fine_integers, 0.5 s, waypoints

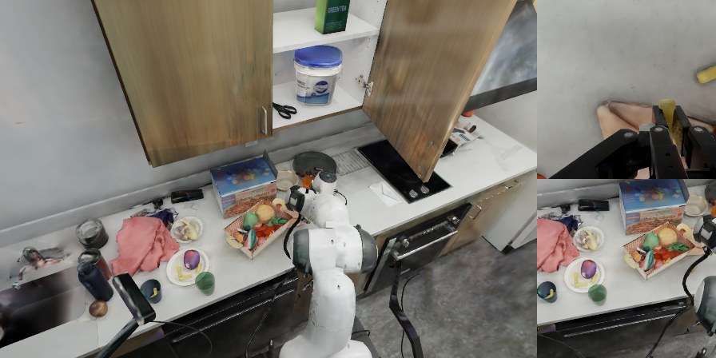R 585 -252 87, 20 5 -98, -27 96 -1, 11. Camera -202 247 1251, 66 -26 -70, -36 -93 0
58511,-25167,8660,-3963,29090,305,1123

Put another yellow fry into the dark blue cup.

56659,-19660,17567,-2939,30077,606,0
